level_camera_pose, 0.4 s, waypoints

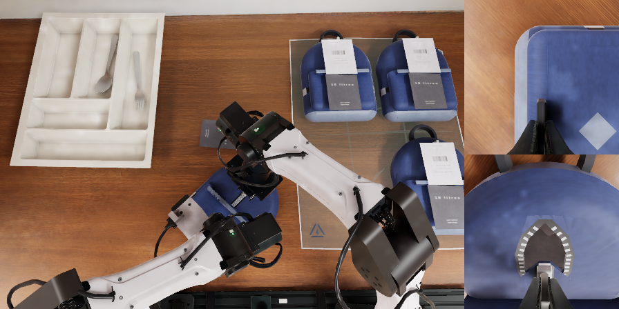R 20 814 199, -15 98 -15, 71 0 -70, 6. L -76 809 101, -30 91 30, 70 0 71, 6. Camera 896, -2 95 32, 100 2 0
R505704300485598485571500430006 L481702275470591530570500571006

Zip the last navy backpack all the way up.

R516704311494600494572500430000 L481702275470591530570500571000
